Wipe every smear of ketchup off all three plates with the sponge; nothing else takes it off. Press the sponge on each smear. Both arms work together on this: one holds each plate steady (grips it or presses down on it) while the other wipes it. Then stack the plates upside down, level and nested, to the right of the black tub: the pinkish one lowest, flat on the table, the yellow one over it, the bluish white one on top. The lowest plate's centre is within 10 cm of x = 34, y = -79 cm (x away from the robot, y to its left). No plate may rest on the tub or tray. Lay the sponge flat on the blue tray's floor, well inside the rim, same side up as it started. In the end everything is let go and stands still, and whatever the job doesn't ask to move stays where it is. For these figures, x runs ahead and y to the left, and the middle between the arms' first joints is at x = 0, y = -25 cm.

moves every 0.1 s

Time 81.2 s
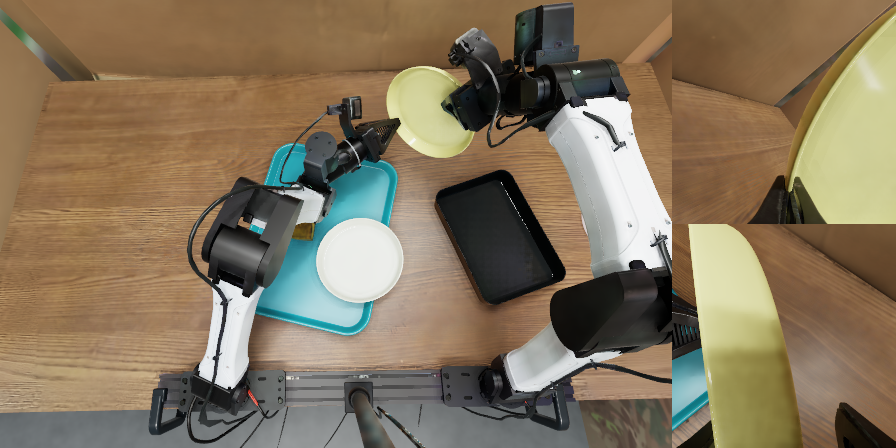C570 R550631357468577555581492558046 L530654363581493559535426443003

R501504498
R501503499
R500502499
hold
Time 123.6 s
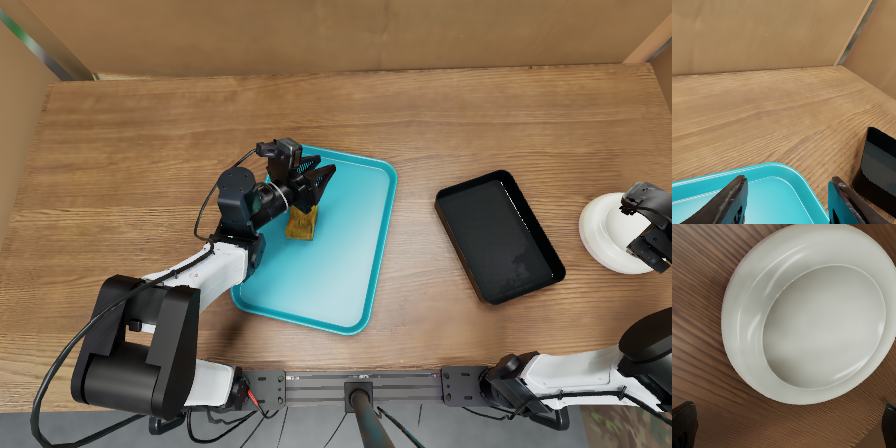C570 R644662303520596520572471564088 L494649336572516567568466435039

done
